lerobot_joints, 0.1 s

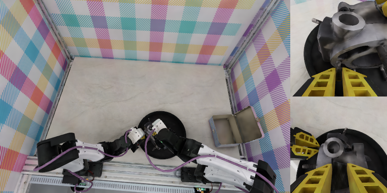R joints 64 58 36 -26 19 11, 179 -71 141, 58 42 -70, 67 -73 11, 21. L joints -66 84 15 41 -16 -8, 180 8 68, 59 -67 -46, -75 -66 0, 8. Camera -90 -10 1000, 48 1 -88, 5 -100 1
{"right_j1.pos": 63.9, "right_j2.pos": 57.9, "right_j3.pos": 36.2, "right_j4.pos": -25.8, "right_j5.pos": 19.4, "right_j6.pos": 11.0, "right_grip.pos": 23, "left_j1.pos": -66.3, "left_j2.pos": 84.1, "left_j3.pos": 14.8, "left_j4.pos": 41.3, "left_j5.pos": -15.8, "left_j6.pos": -8.1, "left_grip.pos": 8}

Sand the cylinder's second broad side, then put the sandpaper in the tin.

{"right_j1.pos": 61.1, "right_j2.pos": 56.7, "right_j3.pos": 35.7, "right_j4.pos": -27.7, "right_j5.pos": 16.1, "right_j6.pos": 7.5, "right_grip.pos": 17, "left_j1.pos": -66.3, "left_j2.pos": 84.1, "left_j3.pos": 14.8, "left_j4.pos": 41.3, "left_j5.pos": -15.8, "left_j6.pos": -8.1, "left_grip.pos": 3}
